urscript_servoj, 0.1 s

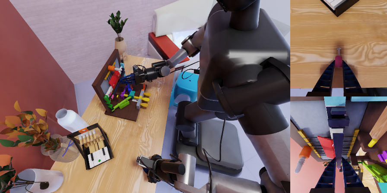R joints -22 -33 52 -88 -77 -26 -44, 490 -22 201, 87 49 0, 0 0 -100, 15. L joints 37 47 3 -115 40 33 87, 237 403 38, 57 -4 -82, -5 -100 1, 19. Camera 220 458 796, 13 -55 -83, -97 -22 -1
servoj([-0.3910, -0.5762, 0.9030, -1.5380, -1.3457, -0.4618, -0.7647]) # right
rq_move(218) # right
servoj([0.6538, 0.8150, 0.0490, -2.0129, 0.6940, 0.5680, 1.5243]) # left
rq_move(207) # left

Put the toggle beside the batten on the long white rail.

servoj([-0.3997, -0.5703, 0.8927, -1.5325, -1.3624, -0.4422, -0.7740]) # right
rq_move(255) # right
rq_move(255) # left
